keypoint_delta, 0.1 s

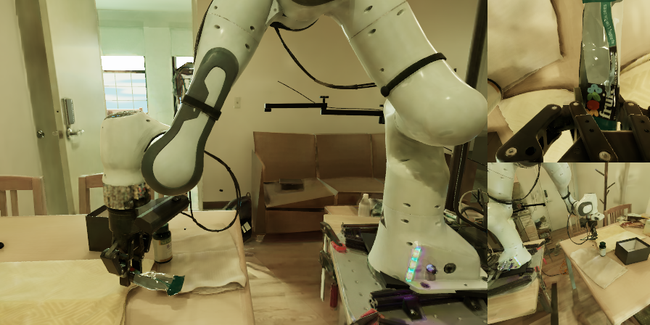R -241 379 551, -6 100 2, -29 1 -96, 35. Camera 447, 0 23 97, 100 0 0

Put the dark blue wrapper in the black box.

R485461530489501461511500528
